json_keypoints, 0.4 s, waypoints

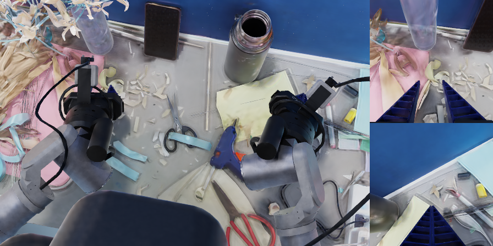R 465 -262 78, 73 -23 -64, -43 -89 -18, 3. L 412 185 55, 71 11 -70, 15 -99 0, 42. Camera 122 -60 1151, 22 4 -98, 18 -98 0
{"right": {"points": [377.0, -234.4, 154.5, 469.9, -251.7, 79.7, 460.2, -271.6, 75.7]}, "left": {"points": [327.0, 171.5, 138.6, 416.9, 154.4, 55.0, 407.4, 215.7, 55.2]}}

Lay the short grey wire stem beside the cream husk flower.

{"right": {"points": [447.0, -286.9, 120.9, 531.9, -336.0, 51.1, 520.1, -352.1, 50.9]}, "left": {"points": [328.8, 171.7, 137.3, 418.8, 154.1, 53.7, 409.0, 216.3, 53.8]}}
